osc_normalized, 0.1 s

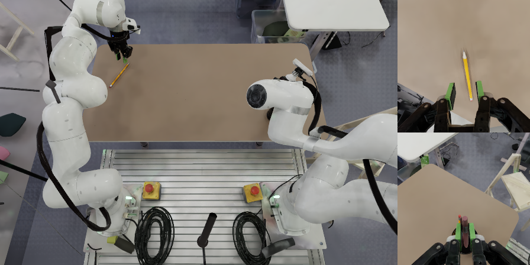R 382 -361 244, 48 -60 -64, -78 -63 0, 9. L 694 414 68, -27 14 -95, -47 -88 1, 34. Camera -146 5 1041, 40 1 -92, 0 -100 -1

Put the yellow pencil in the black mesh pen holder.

[-0.002, -0.002, -0.050, 0.000, 0.000, 0.000, 1.00, 0.000, 0.000, -0.050, 0.000, 0.000, 0.000, 0.16]
